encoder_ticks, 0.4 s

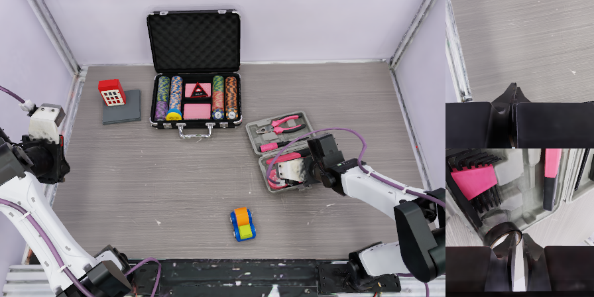R joints 20 80 36 -14 7 -79, 309 -244 51, 53 7 -85, 84 13 53, 7. L joints 40 62 79 -77 30 41, 201 389 275, 66 -10 -75, -16 -99 0, 0. Camera -156 19 971, 49 2 -87, 0 -100 -2
2281,2959,2452,1888,2128,1147,7,2504,2756,2948,1176,2390,2519,0

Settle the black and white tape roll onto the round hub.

2277,2993,2430,1956,2124,1138,3,2504,2756,2948,1176,2390,2519,0
